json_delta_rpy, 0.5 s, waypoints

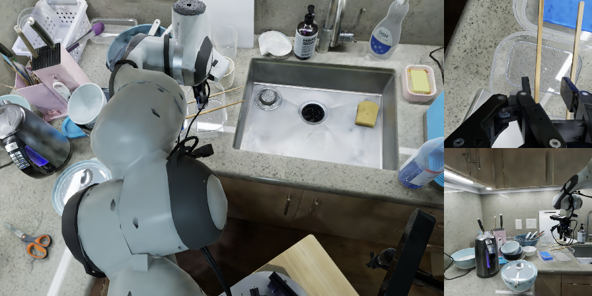R 605 -275 161, 5 11 -99, 96 -27 1, 39. Camera 50 -117 964, 42 -15 -89, -53 -84 -11

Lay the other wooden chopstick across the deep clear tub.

{"arm": {"position": {"x": -48.9, "y": 17.0, "z": 77.3}, "rotation": {"roll": -1.9, "pitch": 1.2, "yaw": -0.7}, "grip": 1.00}}
